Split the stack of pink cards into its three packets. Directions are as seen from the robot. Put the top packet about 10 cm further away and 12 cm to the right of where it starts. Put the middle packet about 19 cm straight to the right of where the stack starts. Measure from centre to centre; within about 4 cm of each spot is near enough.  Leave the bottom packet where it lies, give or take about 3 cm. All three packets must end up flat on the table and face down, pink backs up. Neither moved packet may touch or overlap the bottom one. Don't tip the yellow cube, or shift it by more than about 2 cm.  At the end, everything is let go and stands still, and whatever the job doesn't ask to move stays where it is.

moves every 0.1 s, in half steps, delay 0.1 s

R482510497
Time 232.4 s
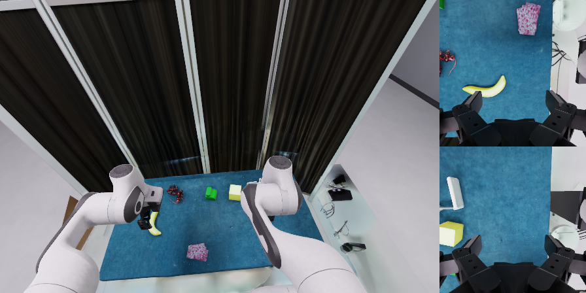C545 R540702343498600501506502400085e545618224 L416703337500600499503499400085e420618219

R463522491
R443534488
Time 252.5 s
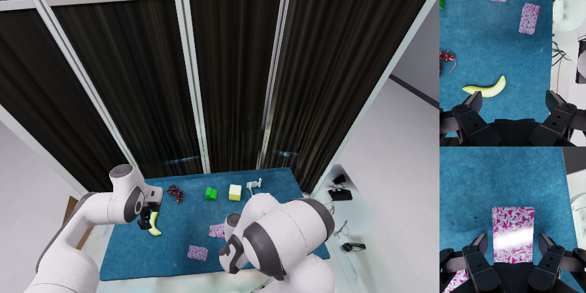C545 R505776326499600497480497402073e533615288 L416703337500600499503499400085e420618219

R500472500500500500507
R506450500
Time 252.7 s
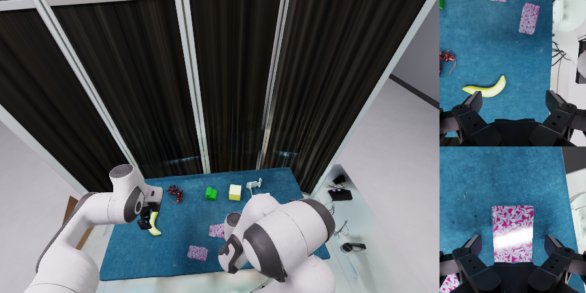C545 R505775326499600497480497402085e533614285 L416703337500600499503499400085e420618219

R508436497
R516424497
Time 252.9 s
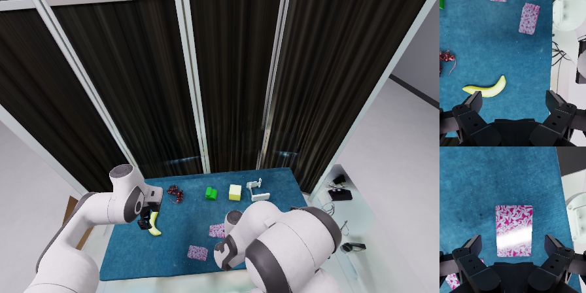C545 R505770326499600497479497402085e533612276 L416703337500600499503499400085e420618219

R522418498
R532418498
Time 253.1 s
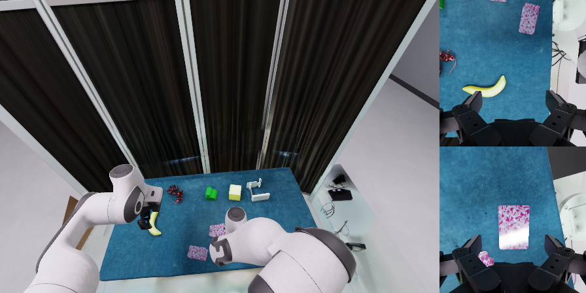C545 R507761326499600498480497402085e533611261 L416703337500600499503499400085e420618219

R536420499
R534438499
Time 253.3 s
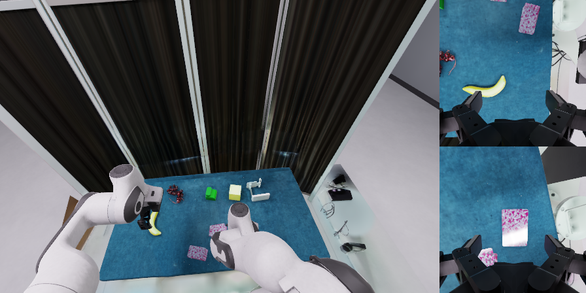C545 R510753327499600498480497402085e535611247 L416703337500600499503499400085e420618219

R530456500
R518482499
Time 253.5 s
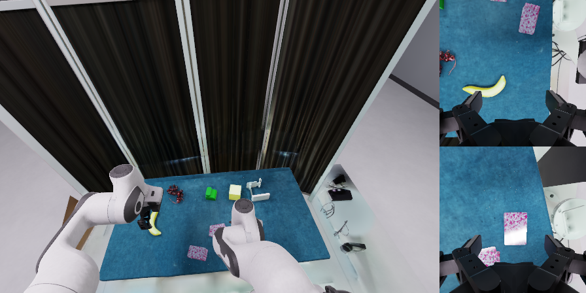C545 R513746327499600497480497402085e537613238 L416703337500600499503499400085e420618219

R510496501
R502502498
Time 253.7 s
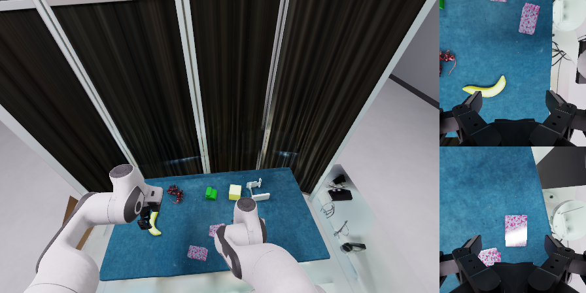C545 R515745327499600497480497402085e537614235 L416703337500600499503499400085e420618219

hold
hold
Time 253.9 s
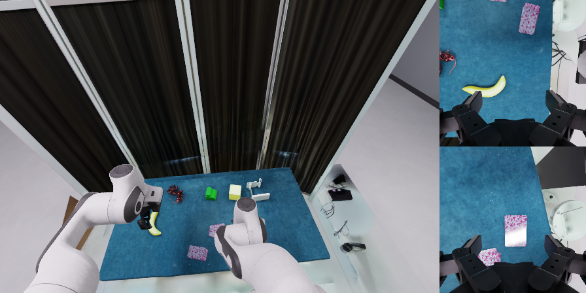C545 R515745327499600497480497402085e537614235 L416703337500600499503499400085e420618219

hold
hold
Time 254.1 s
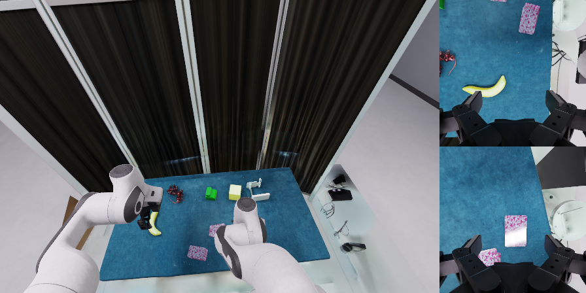C545 R515745327499600497480497402085e537614235 L416703337500600499503499400085e420618219

hold
hold
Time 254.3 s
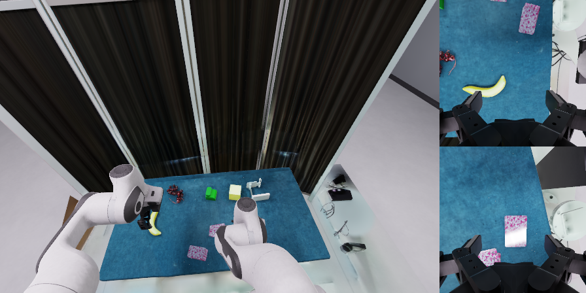C545 R515745327499600497480497402085e537614235 L416703337500600499503499400085e420618219

hold
hold
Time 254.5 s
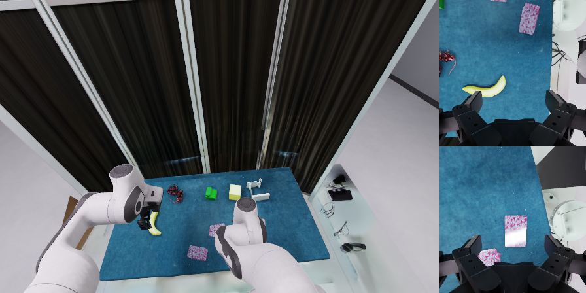C545 R515745327499600497480497402085e537614235 L416703337500600499503499400085e420618219

hold
hold
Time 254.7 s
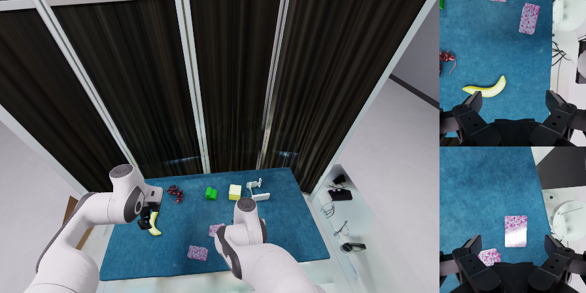C545 R515745327499600497480497402085e537614235 L416703337500600499503499400085e420618219

hold
hold
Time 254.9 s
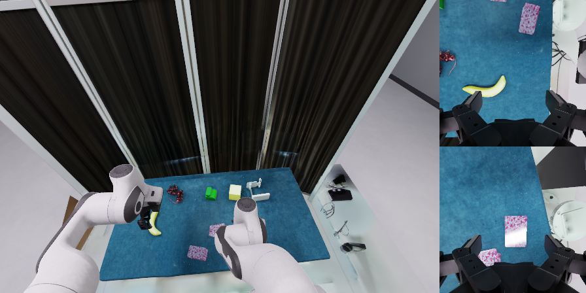C545 R515745327499600497480497402085e537614235 L416703337500600499503499400085e420618219

done
